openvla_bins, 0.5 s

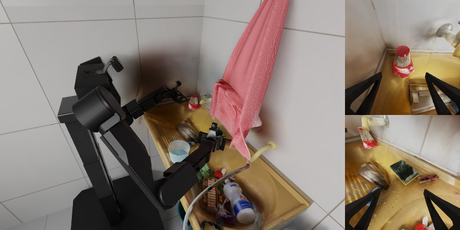R 233 133 962, 38 -10 92, 91 24 -35, 99. L 82 -132 1245, 82 14 55, 41 51 -75, 94. Camera 702, 0 -83 -56

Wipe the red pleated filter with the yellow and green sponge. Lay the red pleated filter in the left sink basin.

135 121 140 133 111 114 253 136 125 132 126 126 131 241
